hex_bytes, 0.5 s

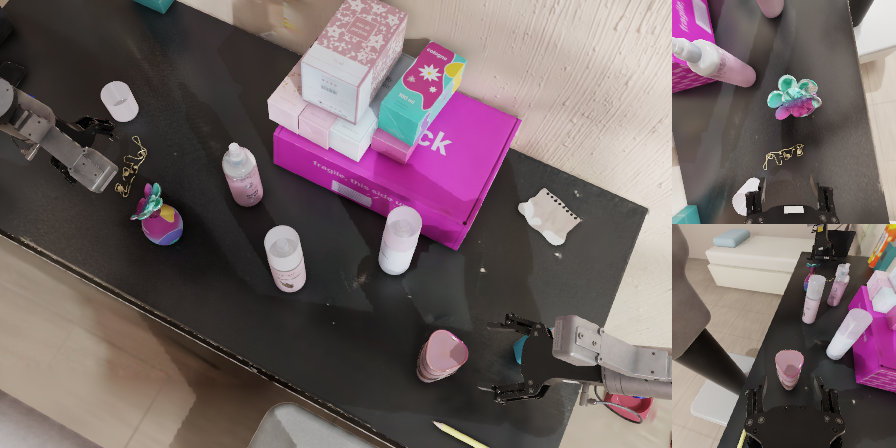R 202 846 143, -80 57 18, 23 1 97, 70. L -375 925 470, 23 96 15, -59 26 -77, 69. Camera 1030, 0 93 36, 100 0 0

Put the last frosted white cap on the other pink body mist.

8008008008008008000166CB6CF88B6FB607BEE012
